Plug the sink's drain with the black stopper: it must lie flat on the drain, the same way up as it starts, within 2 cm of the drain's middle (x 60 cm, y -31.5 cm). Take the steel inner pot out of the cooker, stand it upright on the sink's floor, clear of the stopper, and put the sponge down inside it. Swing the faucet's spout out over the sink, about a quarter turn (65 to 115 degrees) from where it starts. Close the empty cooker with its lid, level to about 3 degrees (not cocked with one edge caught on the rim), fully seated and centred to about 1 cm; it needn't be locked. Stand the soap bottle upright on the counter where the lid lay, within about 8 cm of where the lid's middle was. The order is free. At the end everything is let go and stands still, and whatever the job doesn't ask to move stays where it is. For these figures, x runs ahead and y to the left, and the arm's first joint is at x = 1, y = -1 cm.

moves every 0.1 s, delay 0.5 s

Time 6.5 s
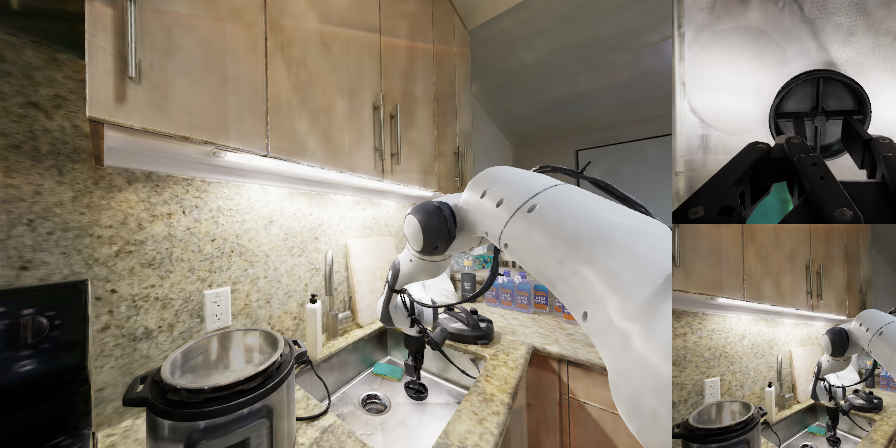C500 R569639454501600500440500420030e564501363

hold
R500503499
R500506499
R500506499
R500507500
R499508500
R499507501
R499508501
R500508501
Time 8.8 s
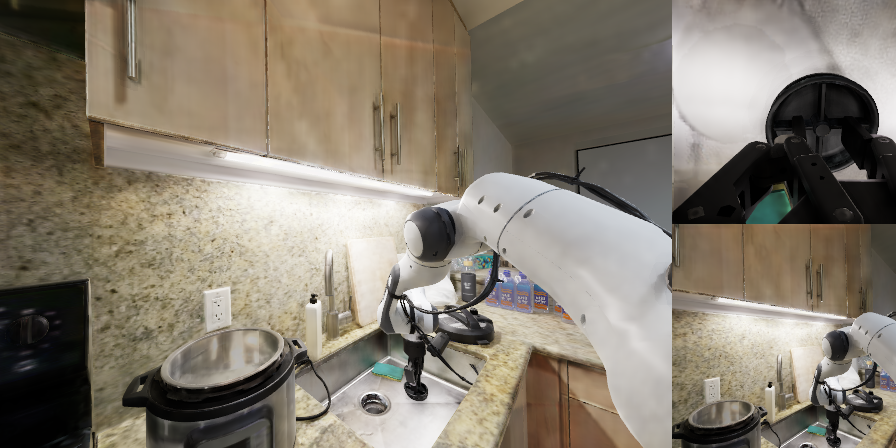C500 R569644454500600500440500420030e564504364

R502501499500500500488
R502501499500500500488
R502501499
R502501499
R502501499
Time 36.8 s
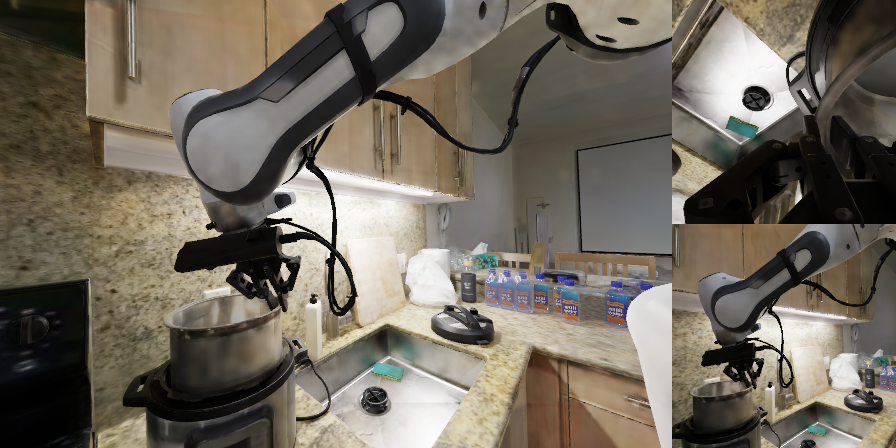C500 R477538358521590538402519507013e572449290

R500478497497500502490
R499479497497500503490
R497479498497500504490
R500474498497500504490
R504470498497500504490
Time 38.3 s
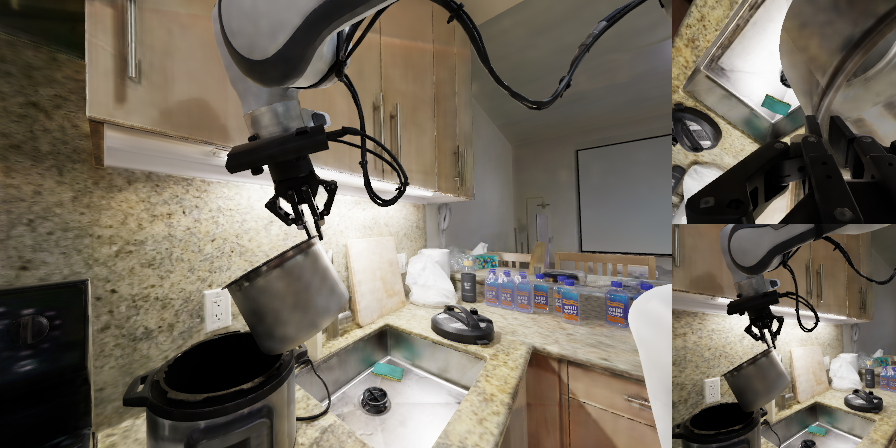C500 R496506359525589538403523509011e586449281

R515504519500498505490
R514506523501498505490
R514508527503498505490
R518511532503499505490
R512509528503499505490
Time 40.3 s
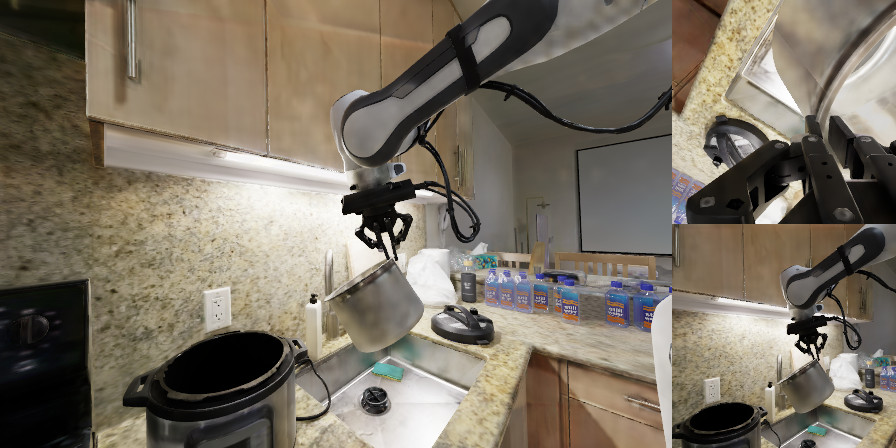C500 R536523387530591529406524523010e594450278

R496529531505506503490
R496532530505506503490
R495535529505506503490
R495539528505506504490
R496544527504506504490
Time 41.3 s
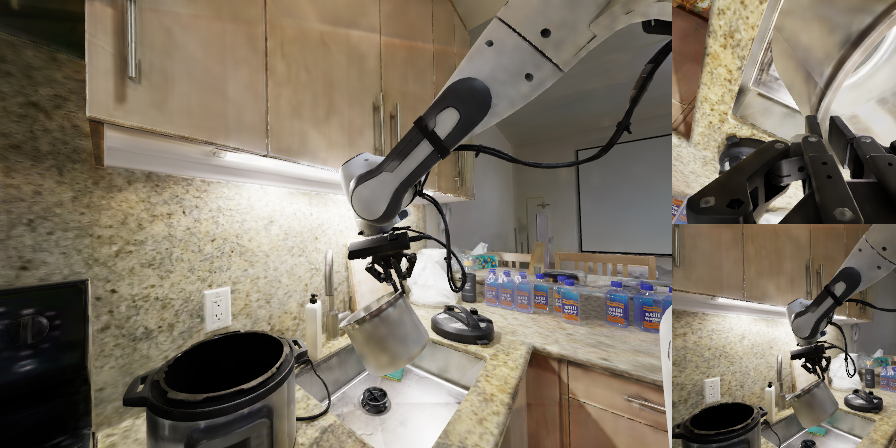C500 R544547402535591523411524540010e583449291

R491545515504502504490
R491544514504501504490
R490542513504501504490
R490538513505501504490
R490532512505501504490
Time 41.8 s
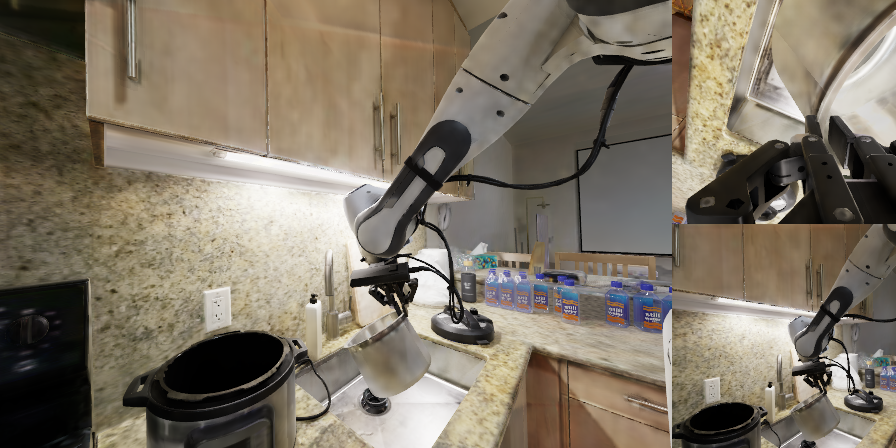C500 R547563406536591522413524543010e577449299

R490527512504501504490
R490522511504501504490
R489517511504501504490
R489514511504501504490
R489512510504501504490
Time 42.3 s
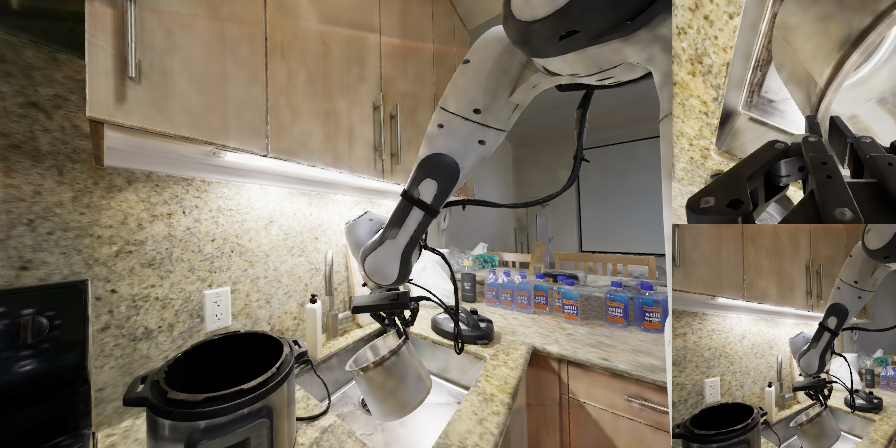C500 R547578407537590522413524543010e572451307

R490512511504501504490
R490512511505501505490
R490513511505501505490
R490510510504501504490
R490508509504501504490
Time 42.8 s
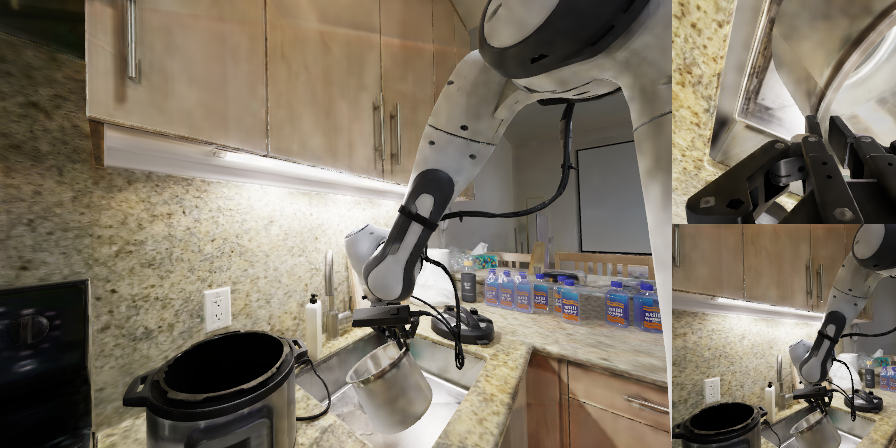C500 R547585407537590522413525544010e569453311

R490505509504501504490
R489503509504501504490
R489503509504501505490
R489503509504500505490
R491503508503500504490
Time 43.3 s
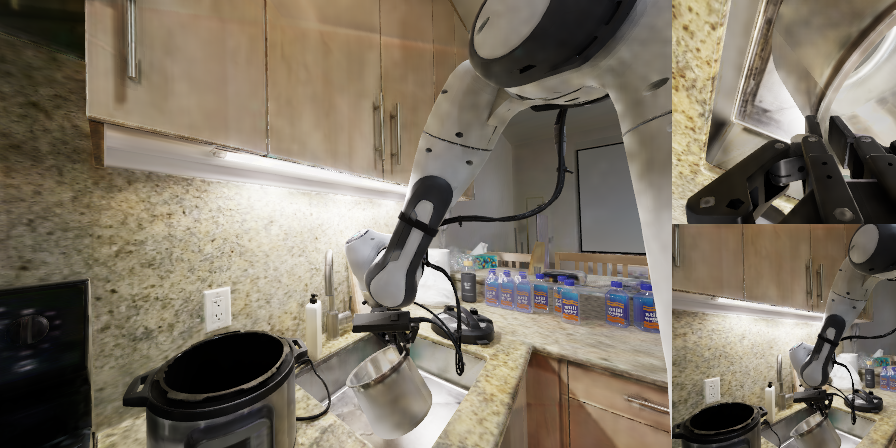C500 R548588408537590522413524544010e568454313

R495502505
R497501503
R499500502
R499499502
hold
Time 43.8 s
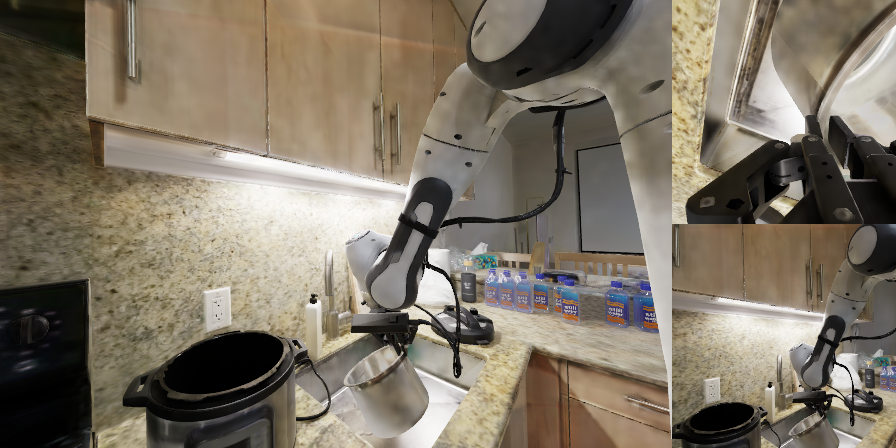C500 R546588409534591524413521544010e567454314

hold
hold
hold
hold
hold
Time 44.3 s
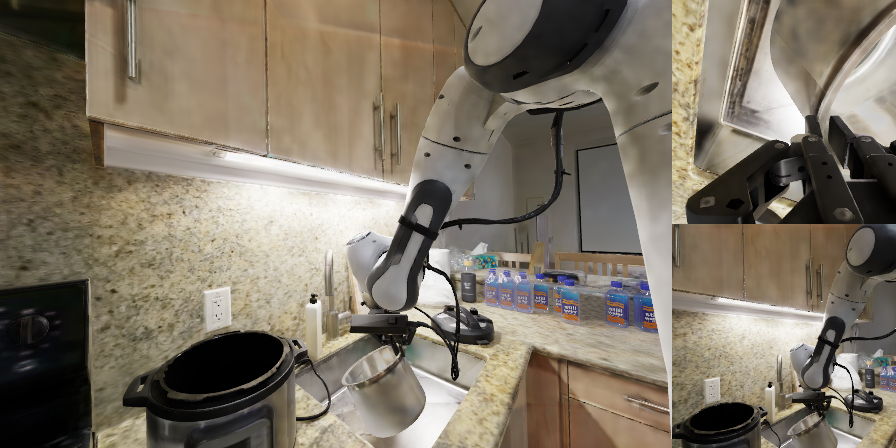C500 R545589410533591525413519545010e567454314

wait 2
R501508499
R502515498
R502521498
R502525498
R505526496
R509525495
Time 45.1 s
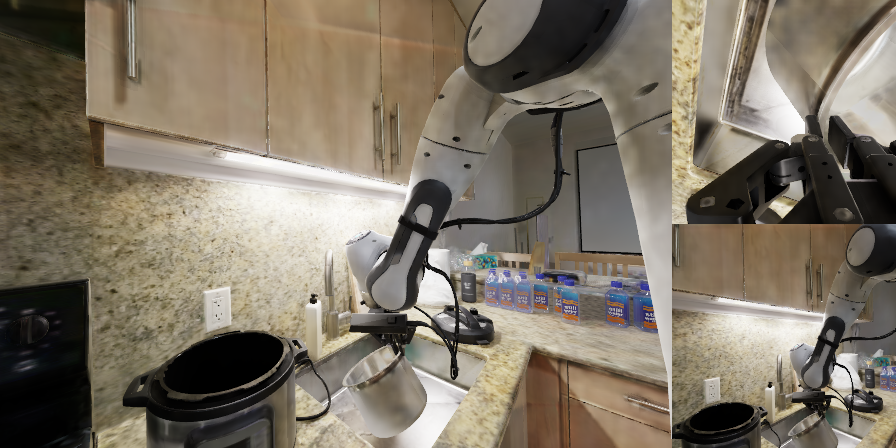C500 R545589410533591525413519545010e567454315

R518522491
R525520487
R529522481
R533526476
R534530472
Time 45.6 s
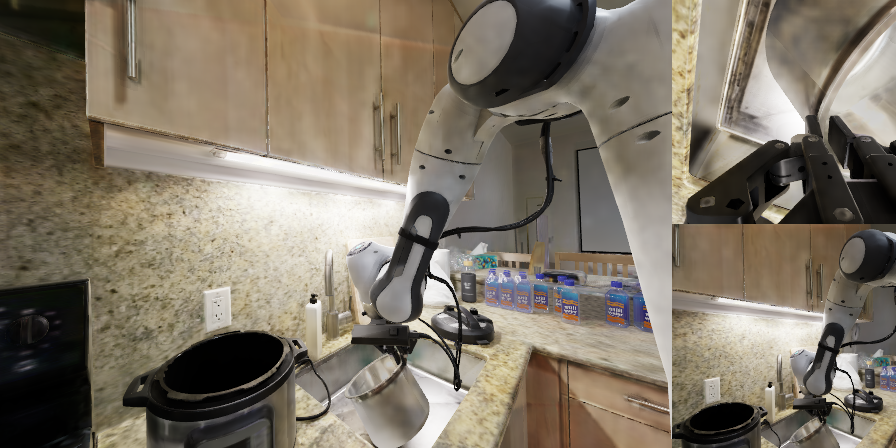C500 R546596410534591525413520544010e564456318

R532533471497501501490
R523528475497501501490
R519528477497501501490
R516527479497501501490
R515527480497501501490
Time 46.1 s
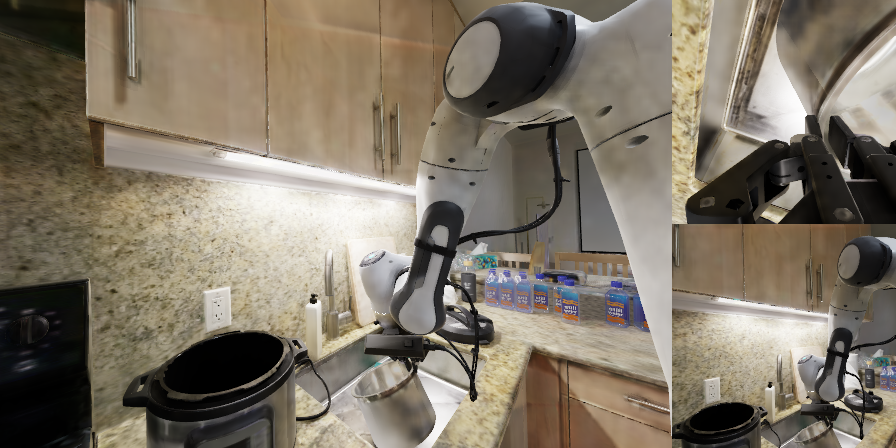C500 R554600409534590528412519544011e565457321

R511524482497501501490
R509522483497501501490
R508521484497501501490
R506518485
R507517485
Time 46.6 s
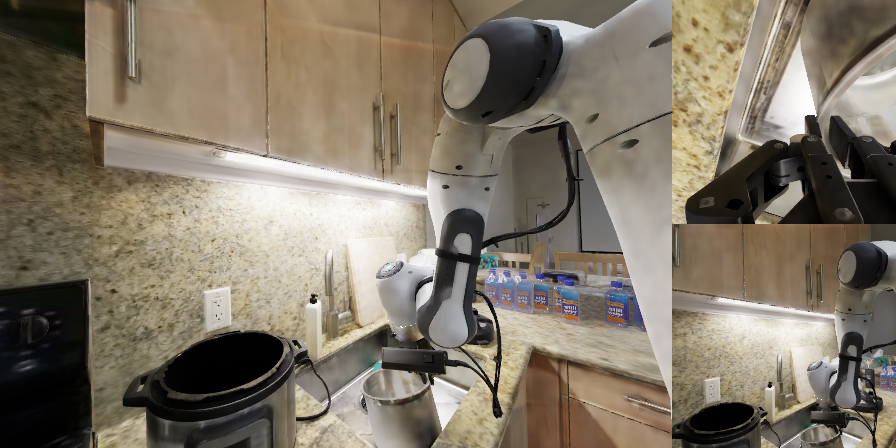C500 R563606405534590528413519545011e566458322

R507517485
R507517485
R508518485
R508519485
R507517485
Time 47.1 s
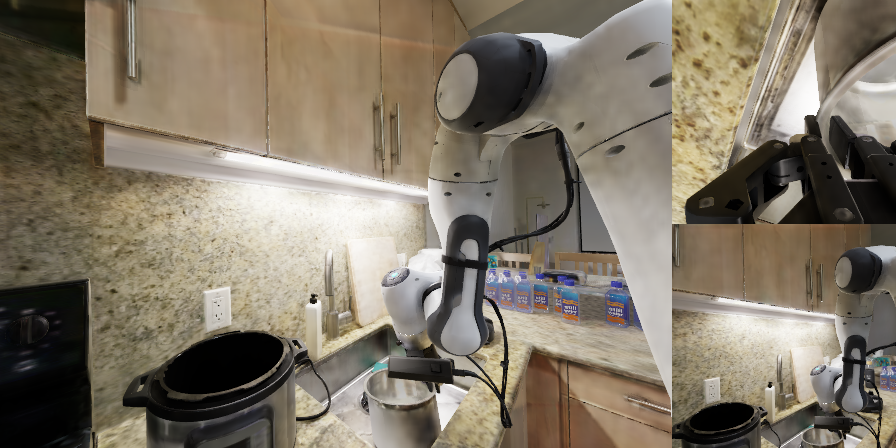C500 R565610404534590527413520545012e565459325

R505515486
R504513487
R503512487
R503512487
R503512488498501501523
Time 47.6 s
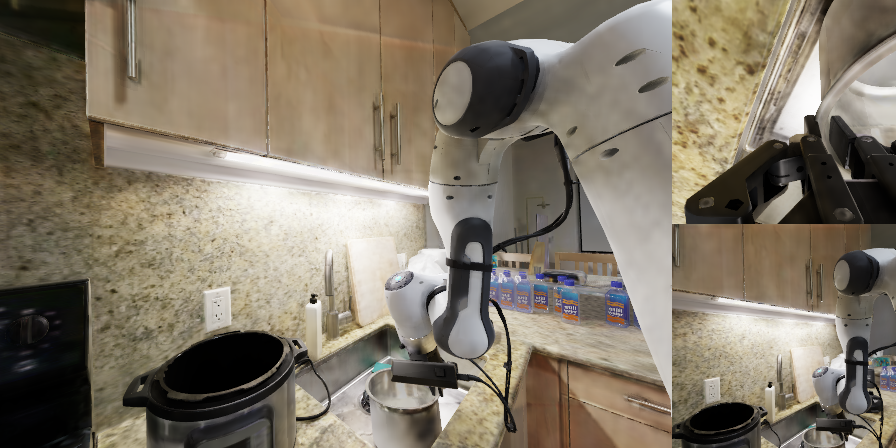C500 R567612403534590527413519545012e564460326

R502511489498500501523
R501508491498500501522
R500502497499500501516
R500497501500501501507
R500495502
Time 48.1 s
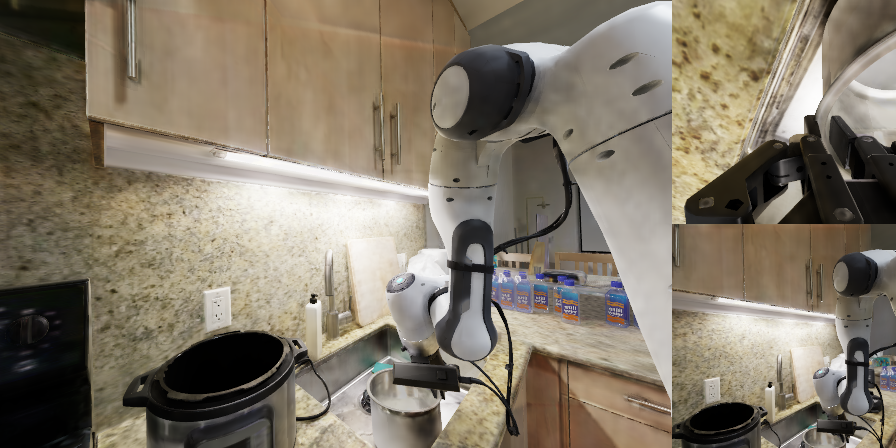C500 R568613402534590527413519545012e564460327

R499495502
R498495502
R498495502
R498495501
R500496500
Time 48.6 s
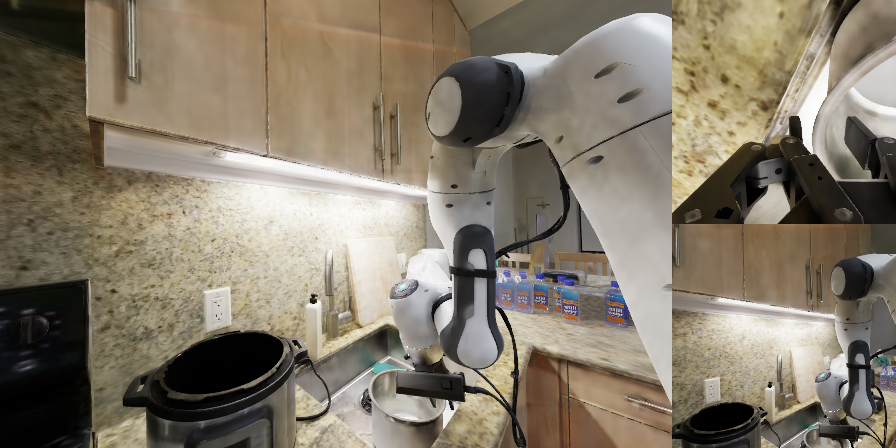C500 R569617399533591524413520545034e563461329

R501498499
R502499498
R502500498
R502500498
R502500498
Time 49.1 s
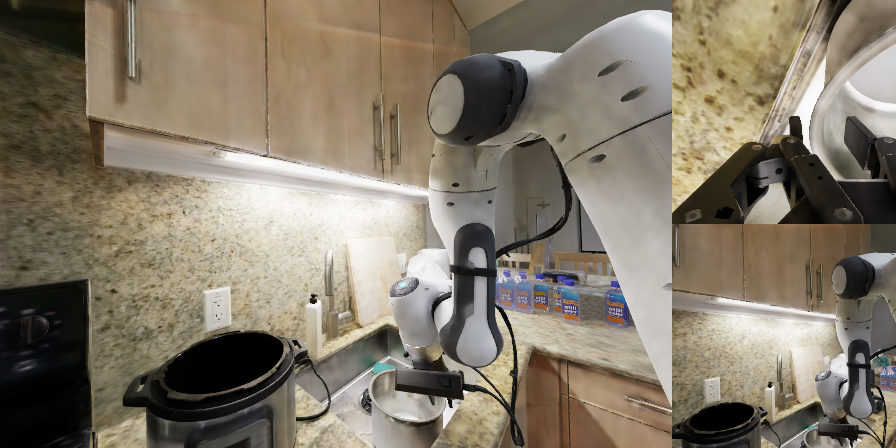C500 R568616400532591525413519545034e564461328

R502500498
R502500498
hold
hold
hold
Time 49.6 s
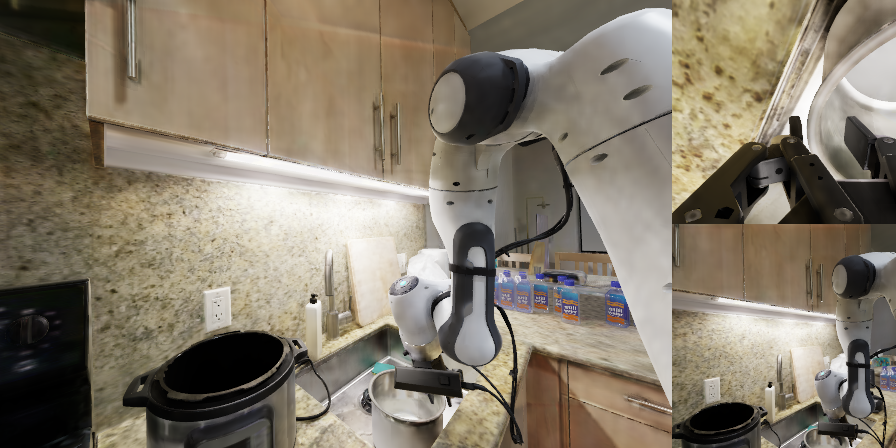C500 R568615400532591525413519545034e564461328

hold
hold
hold
hold
R499493501497499502500
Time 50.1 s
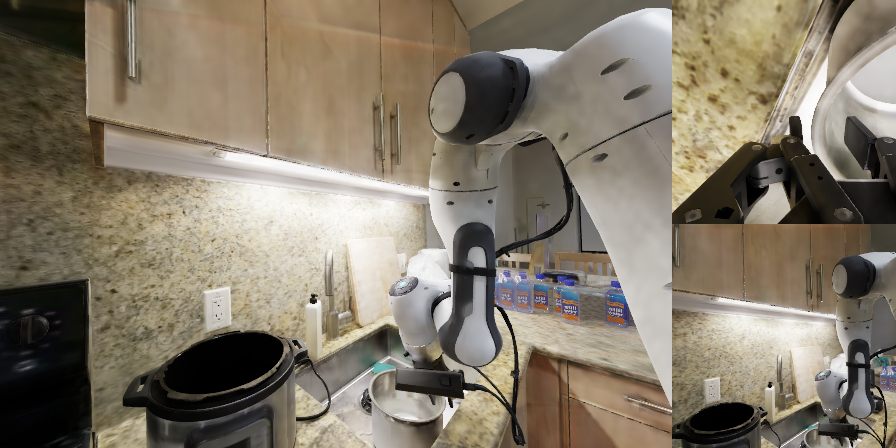C500 R568615400533591524413519545034e564461328

R498485503494499504500
R497477505491499507500
R497471505490498509500
R496469508490497510482
R496469511489497510482
R494475523490495508485
R492480536492493506494
R492489537495494504500
R492496543496494503500
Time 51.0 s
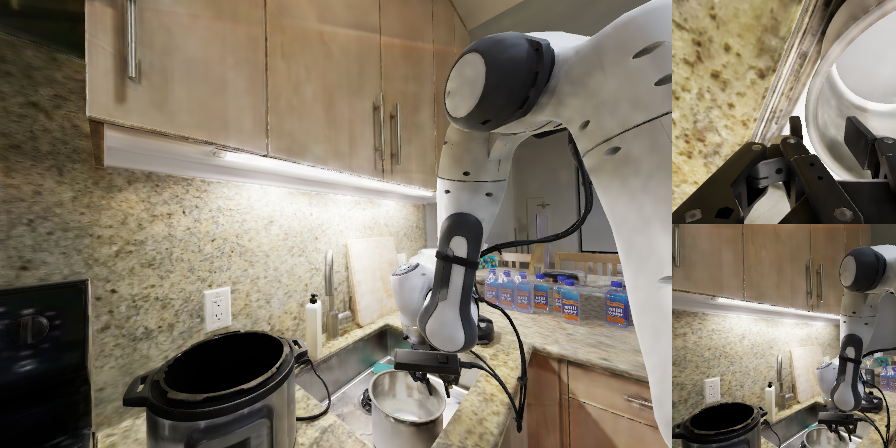C500 R567610401527595515412518543033e569458324

R492502548496493502500
R491506555496492501500
R491508561496492501500
R490510563496492501500
R490511564496492502500
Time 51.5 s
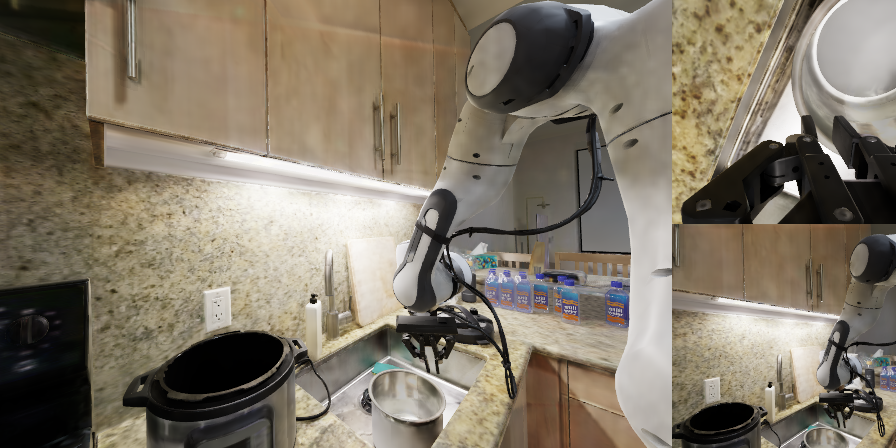C500 R565599408516598506407513535017e573456321

R492513550497495501500
R492515550497494501500
R492517552498493502500
R490518557498491502500
R493518547499494502500
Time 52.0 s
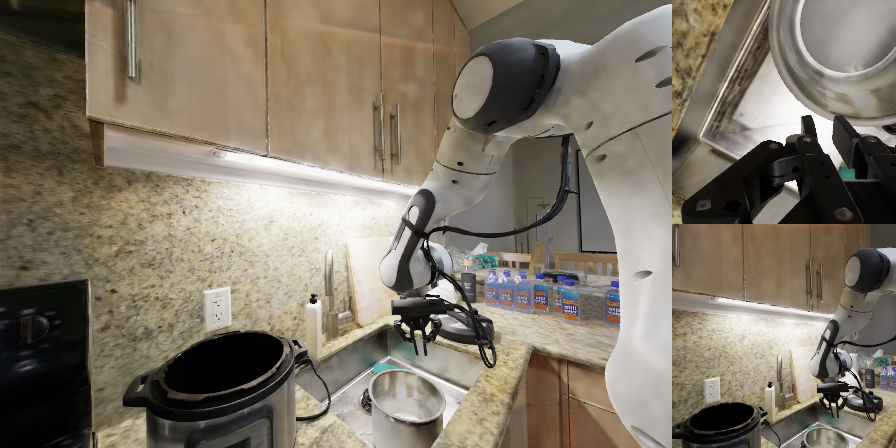C500 R563595423513599503404512524017e572460328

R492522548500492502500
R491526550501490502500
R489528555501488503500
R492526544501492502500
R492530545502491503500
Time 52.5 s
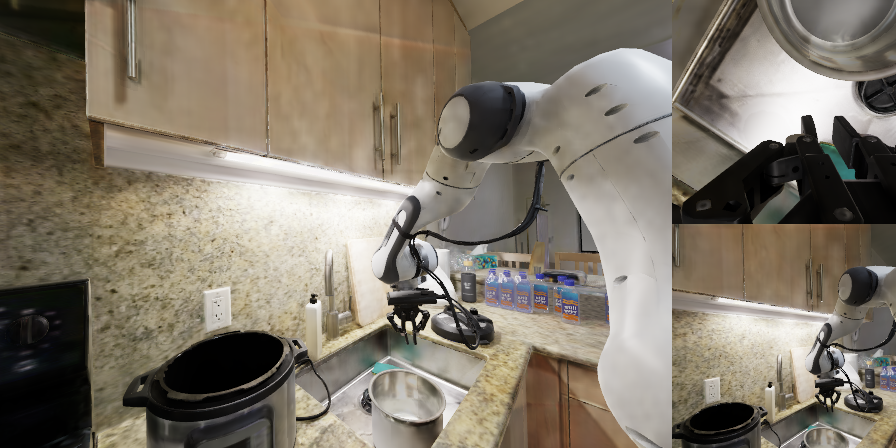C500 R560595438511599502401510514017e571466338

R491534547503489503500
R489536550504487504500
R489540553505486504500
R488544555507485505500
R489543553508486505500
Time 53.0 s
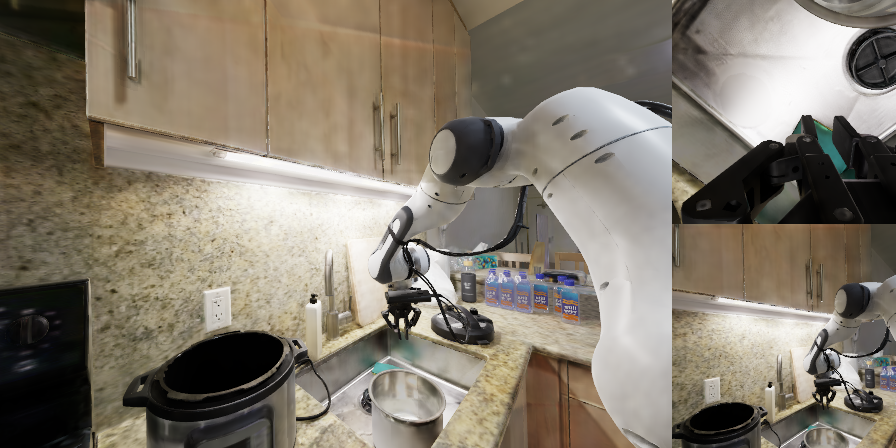C500 R558599451507600504400507500017e571474347

R489546553508486505500
R489547553508486505500
R489547552508486505500
R490552549508488505500
R491557545507490504500
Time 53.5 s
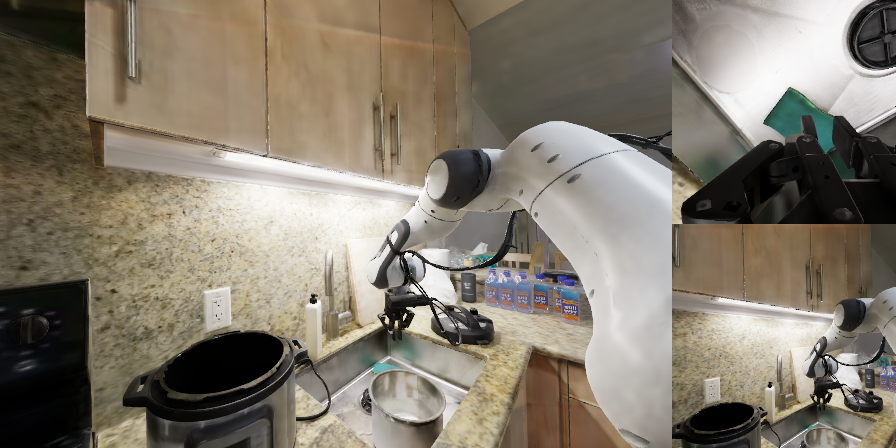C500 R555606464502600508402504482017e573485355

R492559541507492504500
R493550533506495503500
R495547527505497502500
R496544522504499501500
R497541519504500501500
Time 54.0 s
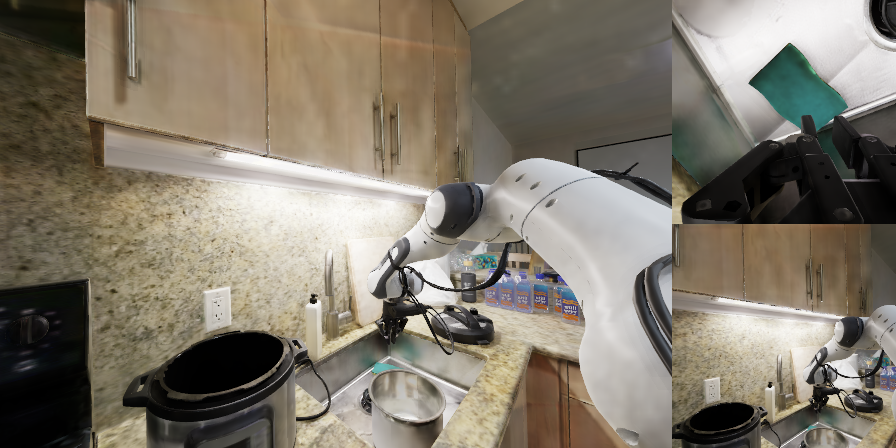C500 R552616477495599514407500464017e575499363

R497540515504500501500
R497537513503500501500
R497534511503500500500
R497531510
R497530508
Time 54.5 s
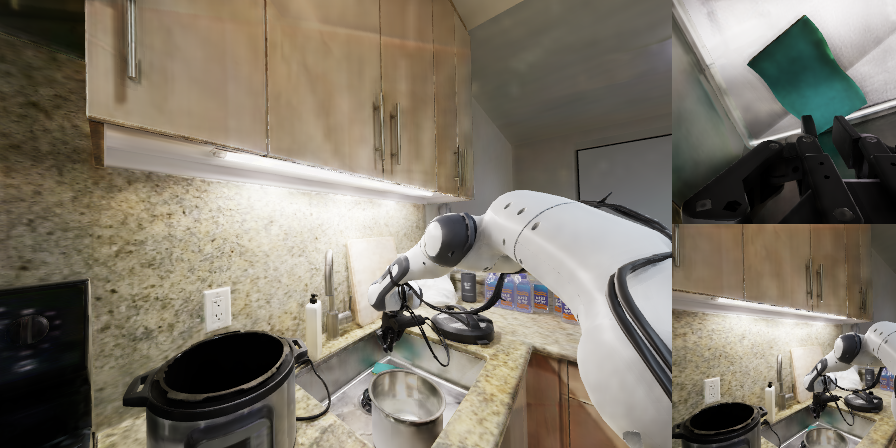C500 R551628484491598516409499458017e576513368

R497530507
R497530506
R496528505
R496525505
R496522504
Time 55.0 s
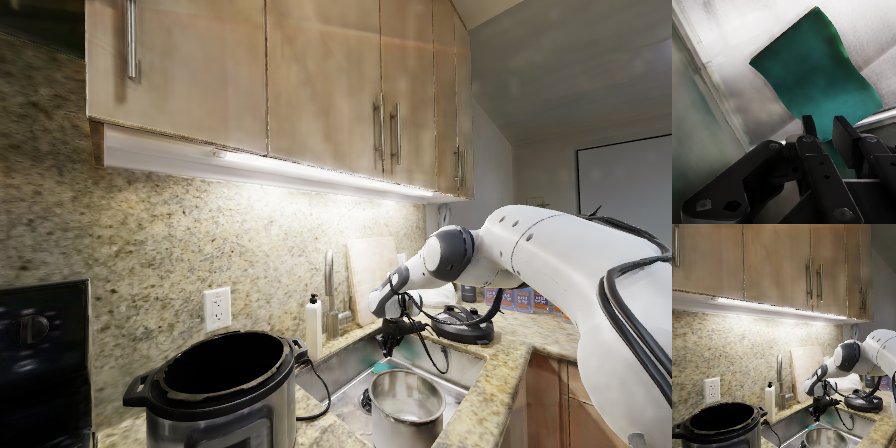C500 R552634487490598517410499457017e576521369

R496521503
R496520502
R496520502
R497519501
R499515502
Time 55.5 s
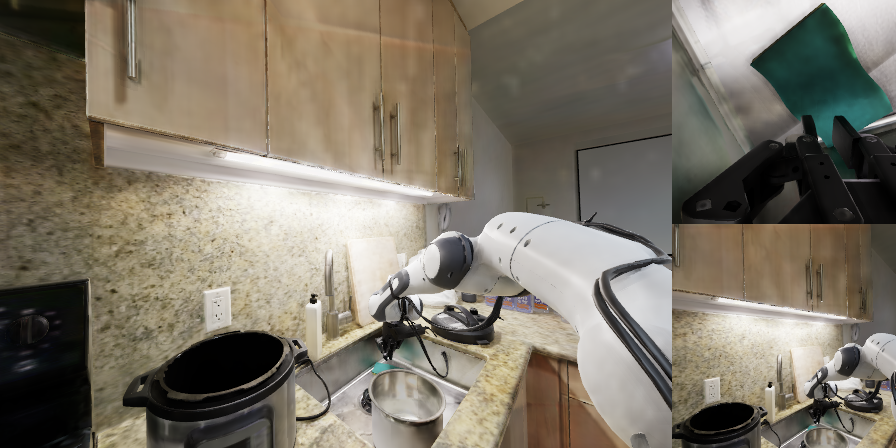C500 R552637488490598518410498457017e576524370

R501509503
R502502503
R502498502
R502497501
R501497499
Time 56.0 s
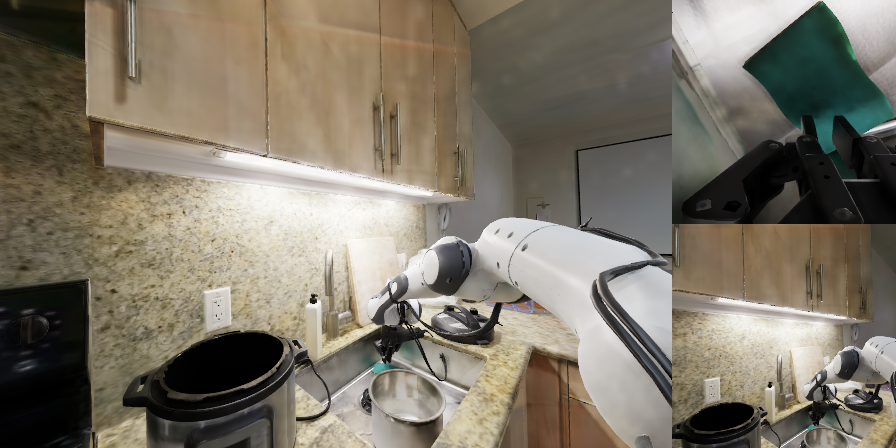C500 R550640488490598518410498457017e575528370

R501499498
R500499497
R500499497
R500499497
R501499497
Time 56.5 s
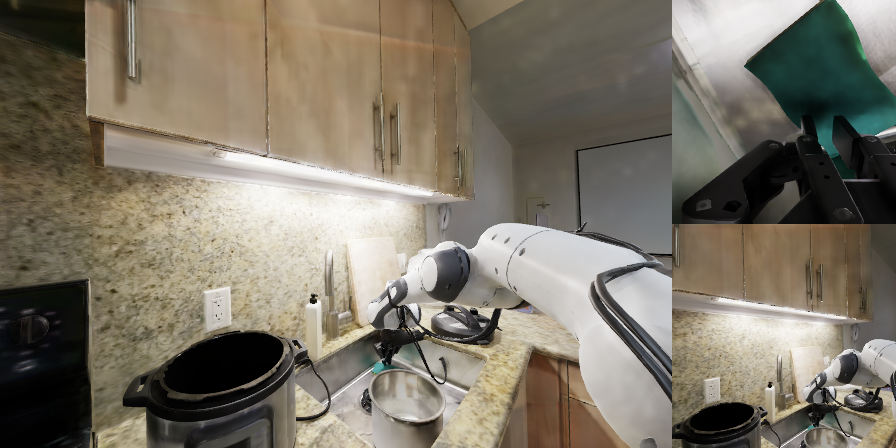C500 R551642489490598520410500457017e575530370

R501499497
R501499497
R501499497
R501499497
R501499498
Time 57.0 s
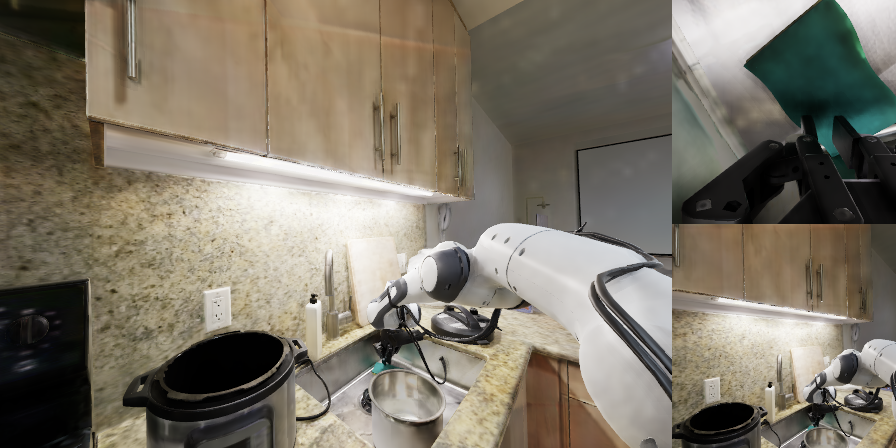C500 R551642489490598520410500457017e575530370

R501498498
R500499499
hold
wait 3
R499505502
R498509503
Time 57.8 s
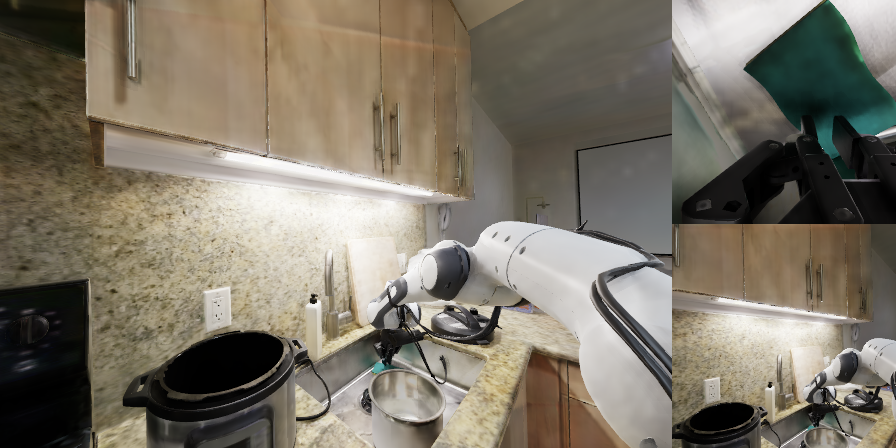C500 R551642488491598519410500457017e575529370

R498512503
R498514503
R498516504
R498516506
R498516507
R498515509
R498513509
R498511509
